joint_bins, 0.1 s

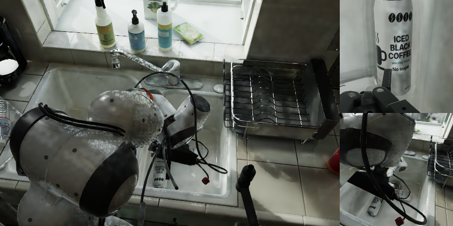R joints -8 -8 -15 -152 20 134 -45, 360 -93 -43, -4 32 -95, -11 94 32, 71. Camera -159 -222 919, 60 12 -79, 20 -98 0

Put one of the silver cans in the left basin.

129 133 128 128 132 132 124 208
